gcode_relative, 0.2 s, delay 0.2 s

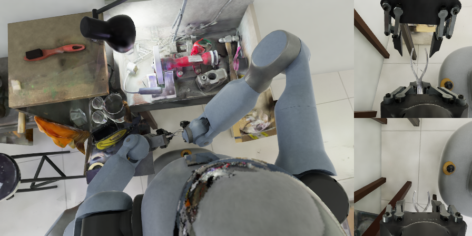R 243 9 220, 16 19 -97, -98 -9 -18, 55. L 234 64 190, 19 -47 -86, -98 -12 -15, 12. Camera 117 52 1249, 19 -2 -98, -13 -99 0

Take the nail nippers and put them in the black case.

T1 G91 G1 X-3.8 Y-22.2 Z25.2 A0.0 B0.0 C0.0 S55.6
T2 G91 G1 X-1.4 Y38.4 Z-10.9 A2.1 B0.0 C1.8 S0.0
